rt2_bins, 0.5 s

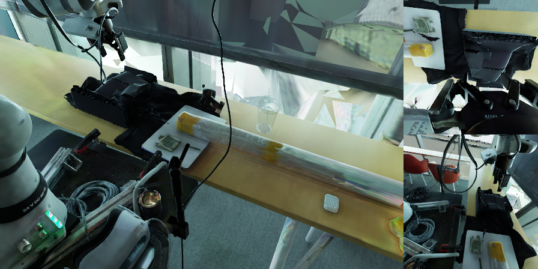R 535 169 263, 19 -2 -98, -7 100 -4, 78. Camera -152 -544 745, 66 34 -67, 47 -89 0

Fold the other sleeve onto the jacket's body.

0 134 112 79 129 151 148 87
